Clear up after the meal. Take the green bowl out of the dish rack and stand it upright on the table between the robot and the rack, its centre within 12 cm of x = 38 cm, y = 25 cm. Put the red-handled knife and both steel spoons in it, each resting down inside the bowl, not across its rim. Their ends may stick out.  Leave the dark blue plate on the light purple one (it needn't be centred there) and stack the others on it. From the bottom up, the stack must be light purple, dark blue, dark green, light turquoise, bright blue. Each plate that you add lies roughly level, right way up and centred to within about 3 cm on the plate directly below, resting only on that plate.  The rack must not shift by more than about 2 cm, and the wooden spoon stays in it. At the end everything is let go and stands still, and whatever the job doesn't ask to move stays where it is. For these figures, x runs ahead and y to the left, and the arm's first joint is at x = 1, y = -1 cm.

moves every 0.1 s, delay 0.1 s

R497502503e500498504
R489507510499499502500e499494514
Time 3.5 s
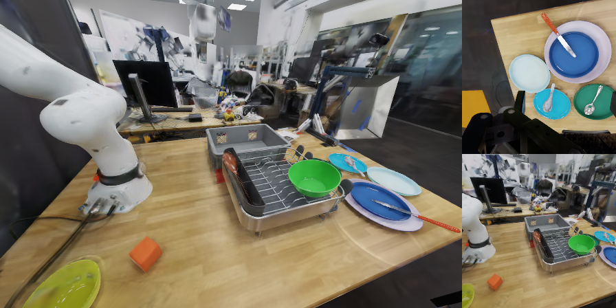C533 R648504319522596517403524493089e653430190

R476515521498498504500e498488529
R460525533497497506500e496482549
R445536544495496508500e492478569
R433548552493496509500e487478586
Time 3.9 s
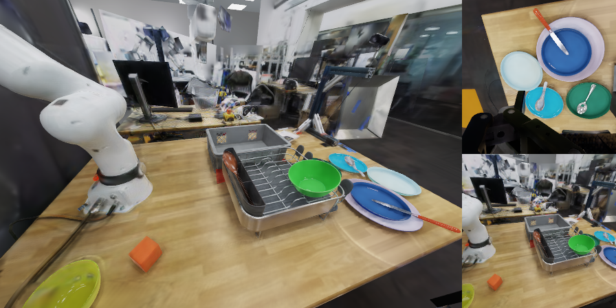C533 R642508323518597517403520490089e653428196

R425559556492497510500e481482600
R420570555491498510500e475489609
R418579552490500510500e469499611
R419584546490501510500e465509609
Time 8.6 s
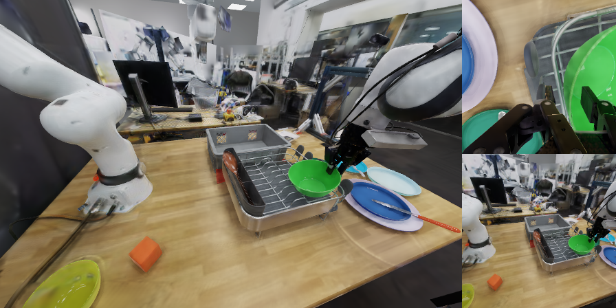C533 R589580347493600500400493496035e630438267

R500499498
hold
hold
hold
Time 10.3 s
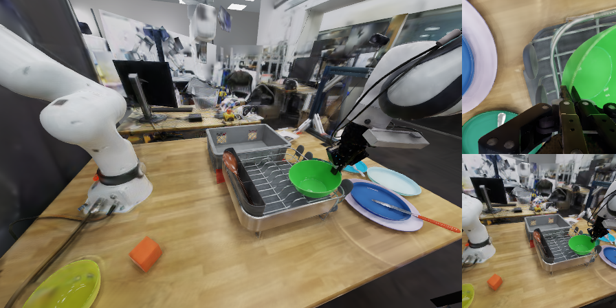C533 R589579346493600499400493496004e630437267

R500488502
R498475501
R498455500
R496438499
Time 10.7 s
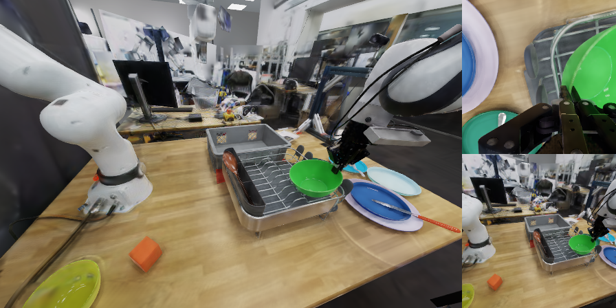C533 R589577346493600498400493496004e631436265

R497437497
R498442495
R499463495
R499481497
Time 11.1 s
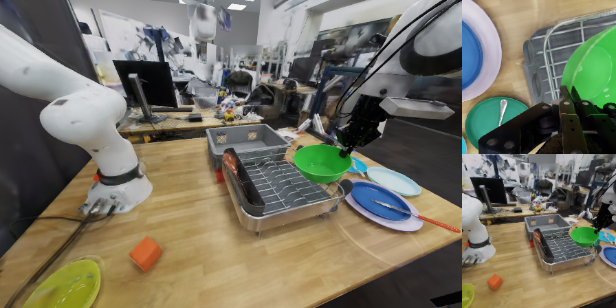C533 R589560346493600498400492494004e634431257

R499495498
R500501498
R499502498
R499501499
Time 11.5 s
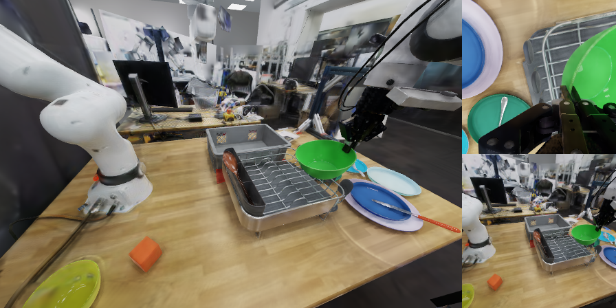C533 R589557346492600498400492494004e635430255

R499500500502502499497
R498499501
R498499501
R498499502
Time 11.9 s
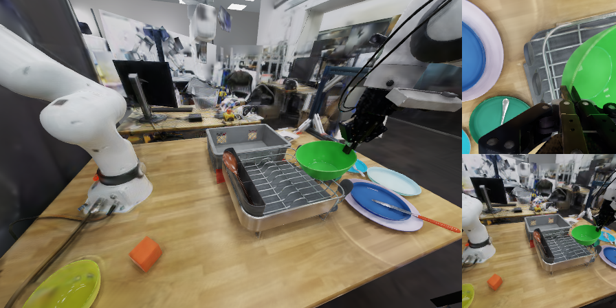C533 R589558345493600498400493496004e635430255

hold
hold
R502499500
R502499500
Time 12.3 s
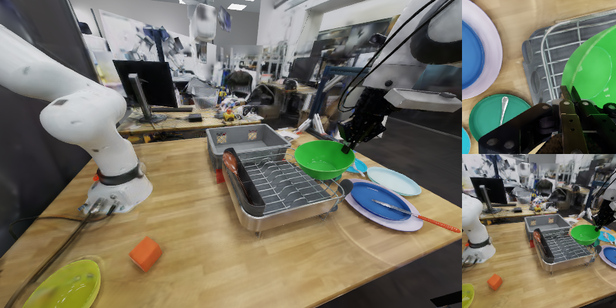C533 R588558345493600499400493496004e635430254

hold
hold
hold
hold
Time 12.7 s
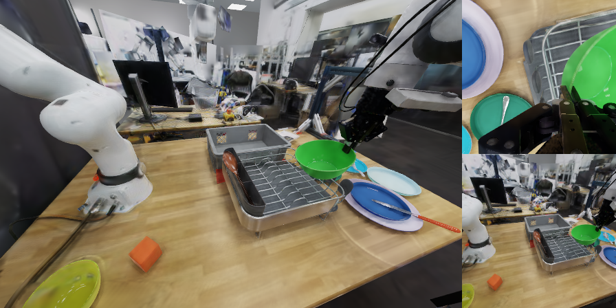C533 R588557345493600500400493496004e635429254

hold
R500502485500498502497
R500504471499496504497
R501506457499495506497
R499506449499494508497
R499505447499493509497
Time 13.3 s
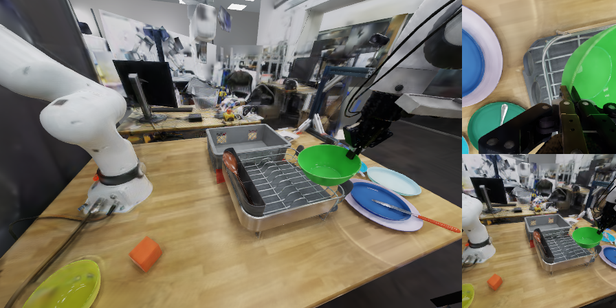C533 R589559339491600499401491494004e636428251

R499502460499494507497
R499504461499494507497
R498507461500494507497
R497512456500494508497
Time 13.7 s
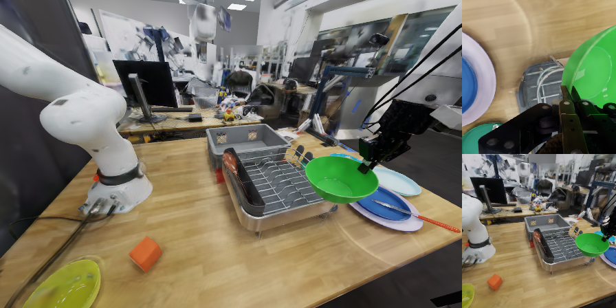C533 R589562326486599497402486489004e638426244

R497509466500495506497
R496513467500495506497
R495517469500495507497
R493523466500494508497
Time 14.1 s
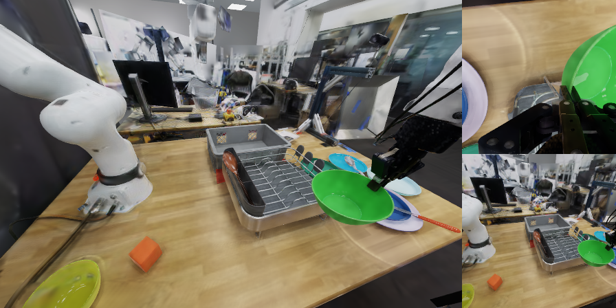C533 R589567315481598495403481485004e639425240

R495518475500496506497
R494524479500495506497
R491530483500495506497
R489539484499494506497
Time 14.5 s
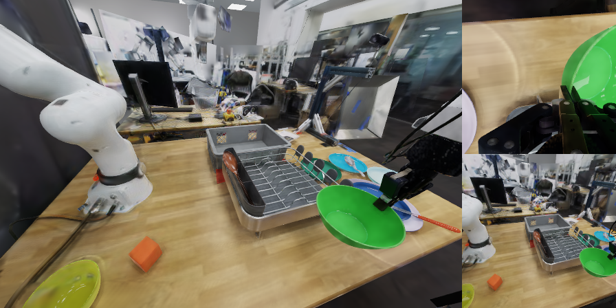C533 R588573306476597494405475481004e638425240

R491533490499496504497
R490538495499496504497
R488541499500496505497
R486543502500495506497
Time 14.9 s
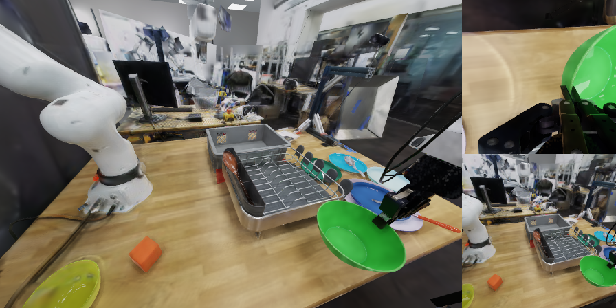C533 R588582300472596492407471478004e634427246

R486540505499496505497
R487537508499497505497
R488532510499498504497
R488528510500498504497
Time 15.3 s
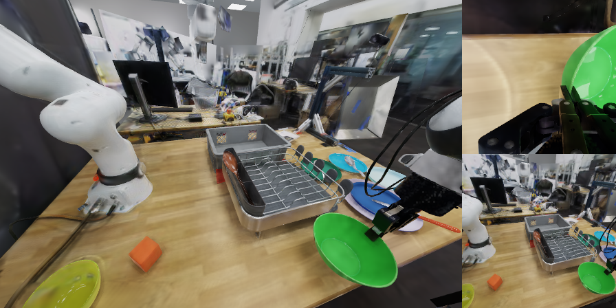C533 R587592299470595490409468474004e628432255

R488524510500499504497
R488521509500499504497
R489517508500500504497
R490516508500500503497
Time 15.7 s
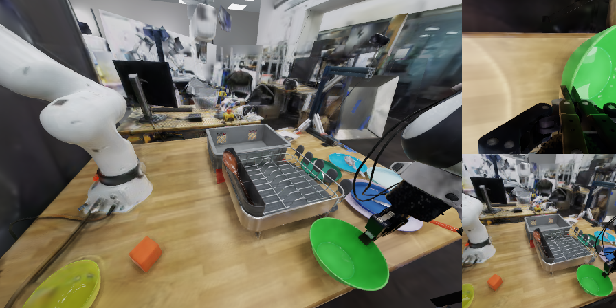C533 R587597299469594490410467473004e626435262

R490515508
R490515507
R489514507
R490511506
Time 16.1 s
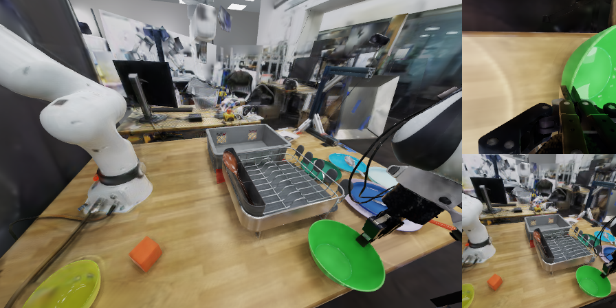C533 R587600300469594489410467472004e625438264

R490509507
R490507507
R490505507500501503497
R490505506500501503497
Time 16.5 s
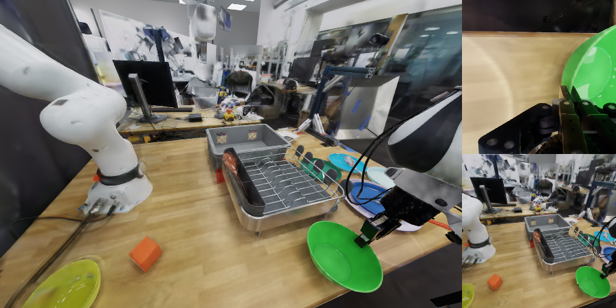C533 R587602300469594489410467472004e624439266

R491505506
R493505505
R495504504
R497503502
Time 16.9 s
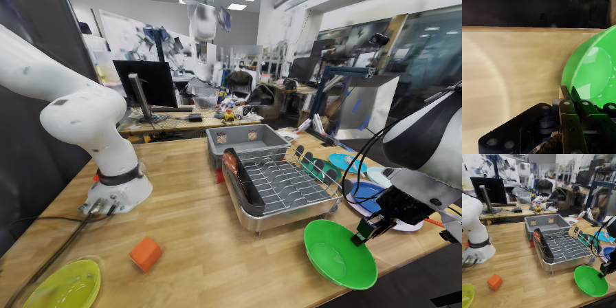C533 R585602301467594489410465473004e624440268

hold
hold
R500499498
R501499498
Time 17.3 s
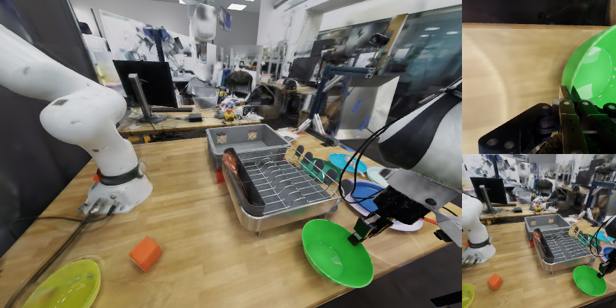C533 R584603301466593489410464473004e624441269

R501499499
R502499499
R502499499
R502499499
R501499499
R501499499
R501499499500500500528
R501499499500500500528
R501499499500500500526
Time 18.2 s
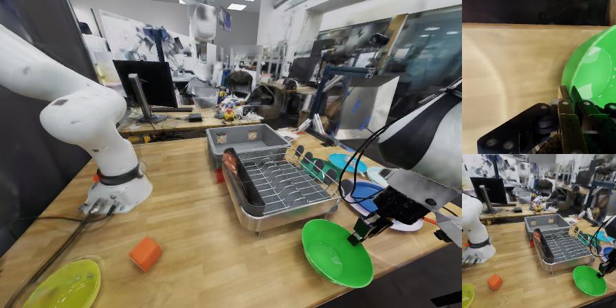C533 R584603301466593489410464473010e624441269

R501499499500500500517
R501499499500500500508
hold
hold
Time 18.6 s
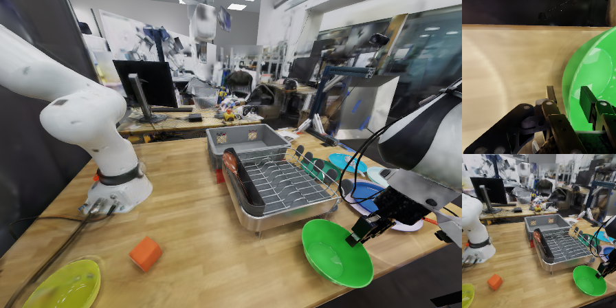C533 R584603301466593489410464473032e625440268

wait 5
R505487501
R509475503501499500500
R518466504501497498500
R523460503501495497500
R531464501500495496500
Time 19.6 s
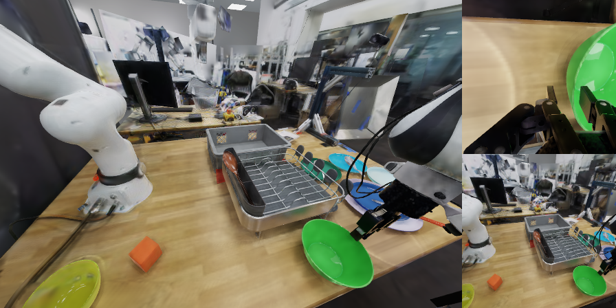C533 R588598304468594492410467470032e627437264

R537469500500494496500
R539477499499494496500
R542484499499494496500
R543490500499494496500
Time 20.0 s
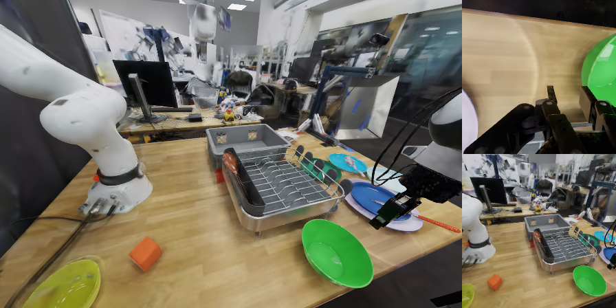C533 R599590307473596493411472463032e633431256

R545493502499494496500
R546496503499493496500
R547499504500493496500
R547500505500492496500
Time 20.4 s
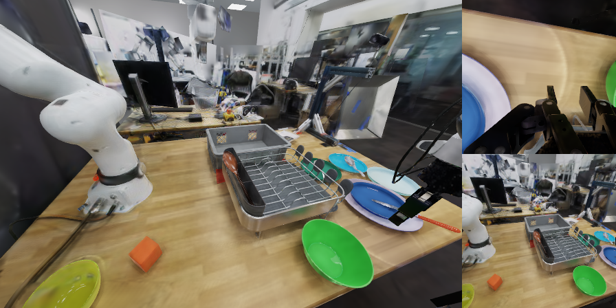C533 R613588308478597494412478457032e637429253

R547502505500492496500
R548504507501491495500
R548505507501491495500
R549507508502491495500
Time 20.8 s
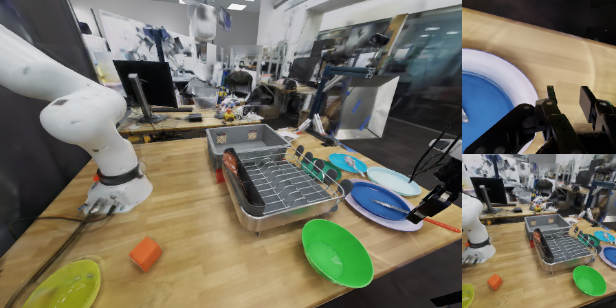C533 R627589310483598494415482451032e641429254

R550509510502491494500
R550511510502491494500
R551514511502491494500
R552516511502491494500
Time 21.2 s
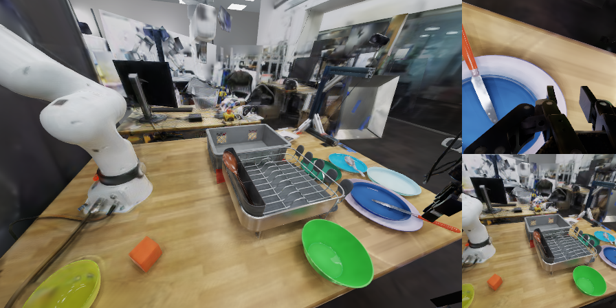C533 R640589313488599496418487444032e644429255

R552518511501491493500
R550518512501491493500
R546517513501492494500
R541516514501493495500
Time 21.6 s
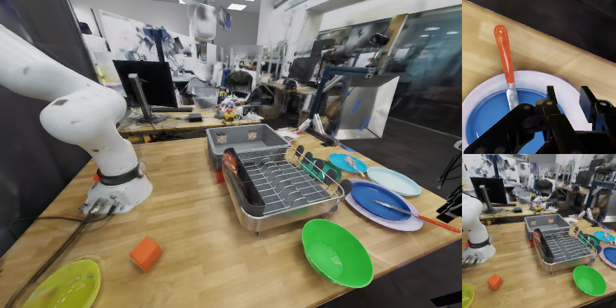C533 R654592314493600498421493438032e646430258

R536515513501493495500
R528513512500494496500
R524512510500495497500
R521511510499496497500
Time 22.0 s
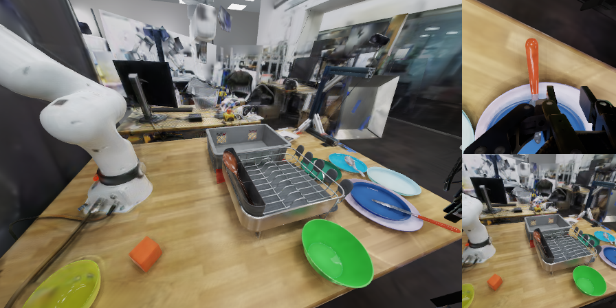C533 R663594316496600500424497435032e648432262

R519511509499496497500
R518510509499496497500
R517510508500496497500
R518510508500496497500
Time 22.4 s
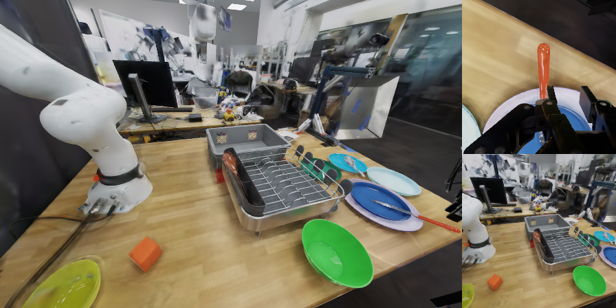C533 R667595317498600500426499433032e649433263

R518510507500497498500
R515510507499497498500
R511509507499498499500
R508508507
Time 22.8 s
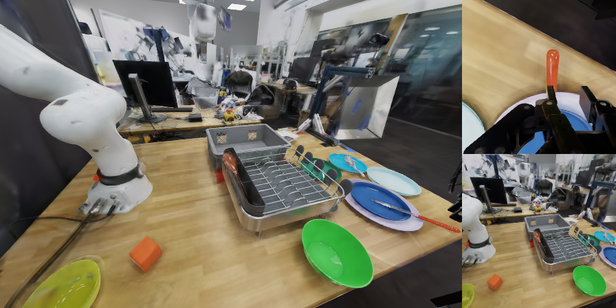C533 R670595317499600501427500432032e650433264

R506508506
R506508506
R505508505
R505508505
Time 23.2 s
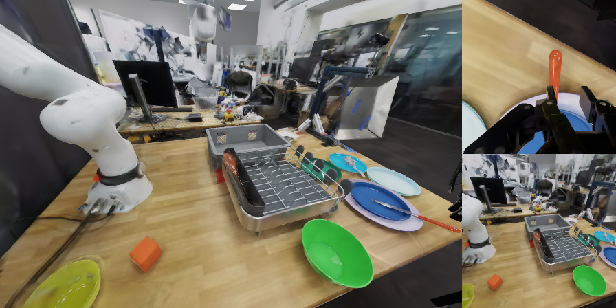C533 R670595318499600501427500432032e650434265

R503506503
R501504502
hold
hold
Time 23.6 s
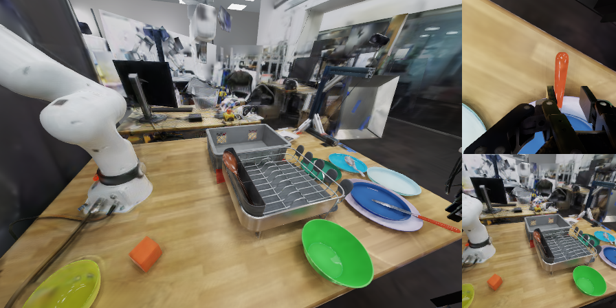C533 R672597319500600500428500431032e651435268

R499498500
R500498499
R500498499
R500498499
R500498499
R499498499
R499498499
R499498499
R499510500
R499519500
R499527500500501500500
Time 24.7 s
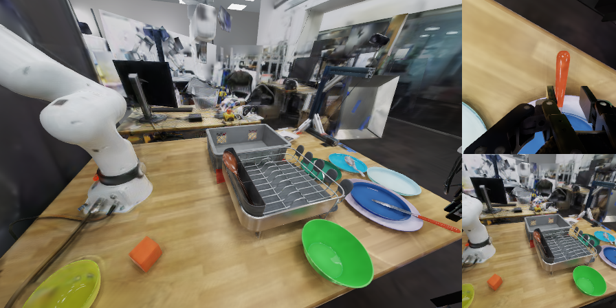C533 R671598319500600500428500431032e651436269

R501531499
R501531501
R502528503499501500500
R501524504
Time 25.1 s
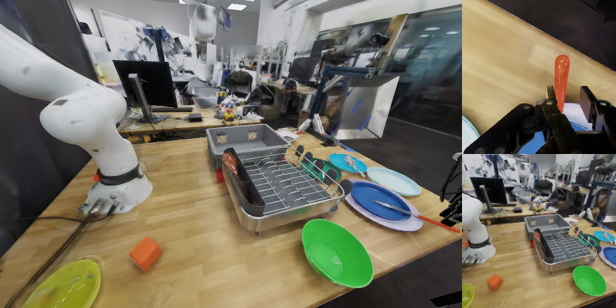C533 R671604318500600501427500432032e653439273

R501521504
R501517503
R501516503
R501516502
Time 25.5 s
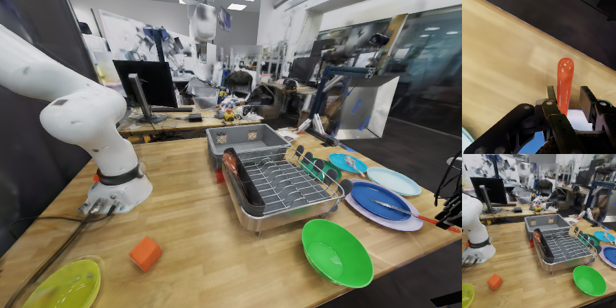C533 R671608319500600500427500432032e654443277

R501516502
R501514502
R501512502
R501509502
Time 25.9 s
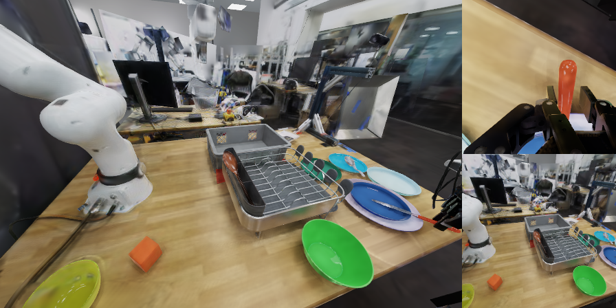C533 R671610319500600500427500432032e655444279

R500508502
R500507501
R500507501
R500507501
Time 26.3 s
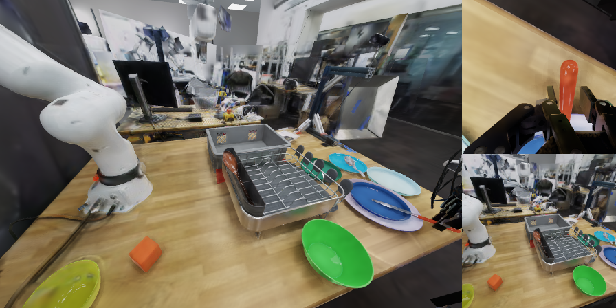C533 R671611319500600500427500432032e656445280

R501505501
R501503501
hold
hold
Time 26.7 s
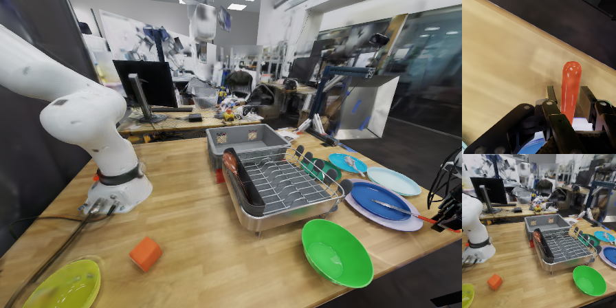C533 R671612319500600500427500432032e656446281

hold
hold
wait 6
R500499499500500500469
R500499499500500500469
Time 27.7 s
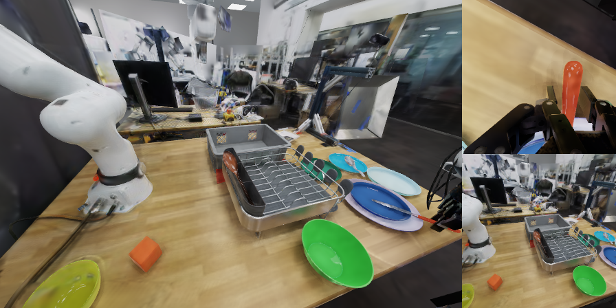C533 R671613319500600500427500432030e656446281

R500499499500500500472
R500499499500500500481
R500499499500500500485
R500499499500500500485
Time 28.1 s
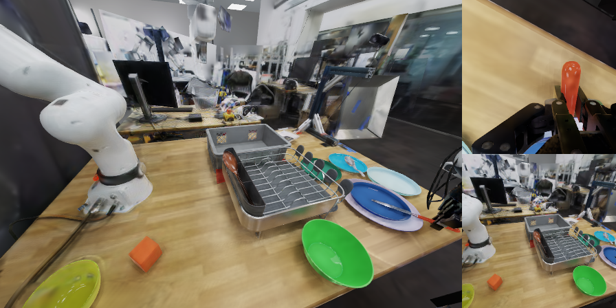C533 R671612319500600500427500432016e656446281

R500499499500500500485
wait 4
R499486499
R499474499
R495455499
R489441497
R483441497
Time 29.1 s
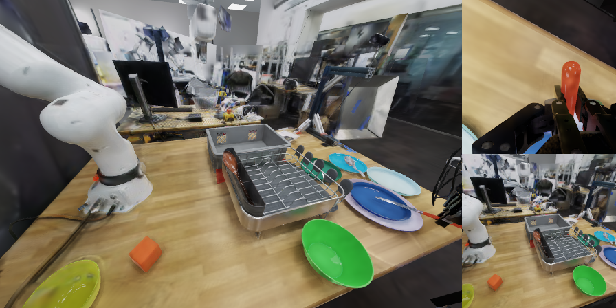C533 R673606320501600501427502432016e654442276

R479446495
R482464493
R489480492
R494492493
